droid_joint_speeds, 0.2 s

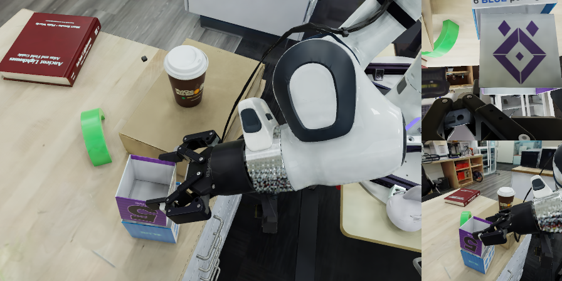R joints 77 10 -33 -128 -109 150 142, 518 415 176, 87 12 -48, -8 99 10, 80. Camera 387 614 647, 11 -53 -84, -98 -21 0

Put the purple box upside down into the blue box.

[0.01, -0.03, 0.01, -0.08, -0.09, -0.05, 0.07, 0.20]
